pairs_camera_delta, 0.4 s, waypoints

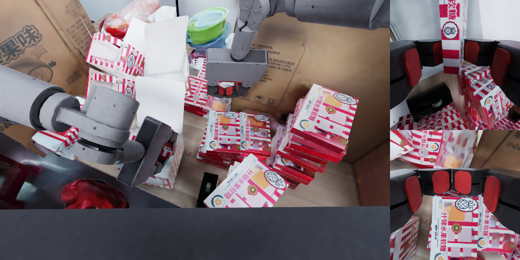R 129 -151 798, 4 20 98, 100 6 -5, 1. L -108 81 731, 10 10 99, 46 -89 4, 4. Base. Head 0 54. Camera 801, -1 -58 -82

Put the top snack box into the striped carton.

R: rotation rx=+0.1 ry=+0.0 rz=+0.0 grip=-1 | L: position x=+8 y=-3 z=+47 rotation rx=-1.3 ry=+0.0 rz=-13.7 grip=-4 | head pan=+0.0 tilt=-0.1
